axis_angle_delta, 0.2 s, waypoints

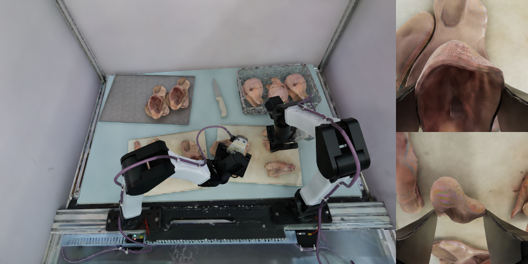R 278 -249 42, 8 -22 -97, -100 0 -8, 57. L 221 -83 28, 73 -38 -56, -48 -88 -3, 76. Camera -200 16 931, 53 4 -85, -2 -100 -6

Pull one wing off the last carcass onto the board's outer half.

right position: 0.1 -0.3 0.2; rotation: -0.92 -0.39 -0.06 1.0; gripper: 3.8
left position: -0.7 1.5 -1.7; rotation: 0.90 0.43 -0.08 4.6; gripper: 5.4
